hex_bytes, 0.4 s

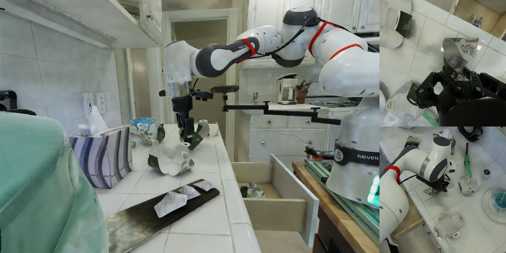R -15 199 680, 9 99 4, 32 1 -95, 59. Camera 450, -1 21 98, 100 2 0

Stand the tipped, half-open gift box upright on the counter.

79480783D7FEA847F177A
